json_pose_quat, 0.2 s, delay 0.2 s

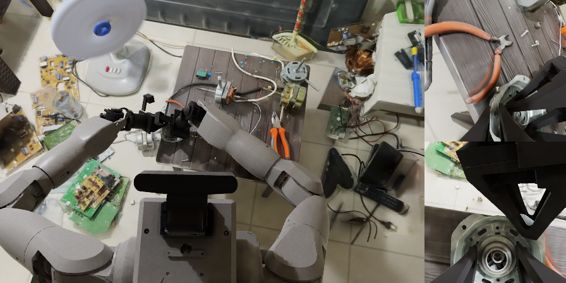R 533 111 27, 0 49 -87, 100 -1 0, 41. L 565 143 29, 22 -77 -60, -52 -61 60, 11. Camera -10 -37 1384, 35 -1 -94, 3 -100 2
{"right": {"position": [0.533, 0.111, 0.027], "rotation": [0.178, -0.688, -0.680, -0.180], "gripper": 0.041}, "left": {"position": [0.565, 0.143, 0.029], "rotation": [0.394, 0.870, -0.203, 0.216], "gripper": 0.011}}

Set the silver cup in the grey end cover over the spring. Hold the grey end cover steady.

{"right": {"position": [0.534, 0.110, 0.023], "gripper": 0.036}, "left": {"position": [0.564, 0.141, 0.030], "rotation": [0.397, 0.869, -0.201, 0.216], "gripper": 0.005}}
